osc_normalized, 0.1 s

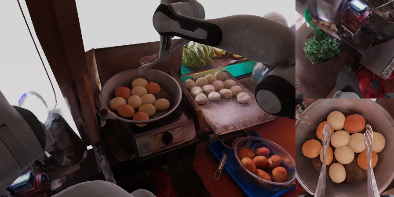R 625 42 410, 4 13 -99, 97 -26 0, 56. L 154 512 408, 0 -1 -100, 75 -66 0, 78. Camera -242 279 983, 72 -15 -67, -20 -98 0

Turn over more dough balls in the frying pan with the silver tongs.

[0.000, 0.000, 0.002, -0.009, 0.005, 0.007, -0.41, 0.000, 0.000, 0.000, 0.000, 0.000, 0.000, -1.00]
